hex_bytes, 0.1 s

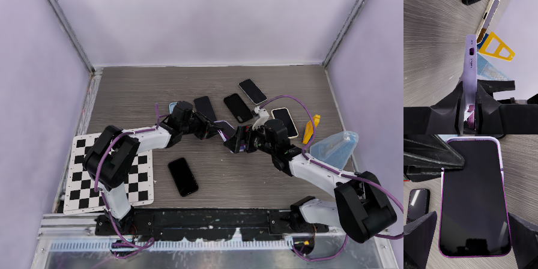R 109 848 442, -65 45 61, 75 50 43, 89. L 50 849 497, 74 52 43, 32 -83 46, 11. Camera 953, -2 87 48, 100 2 0

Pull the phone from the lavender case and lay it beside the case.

8168047F880A7AD7FB00F8077FE80A81380B806FFF
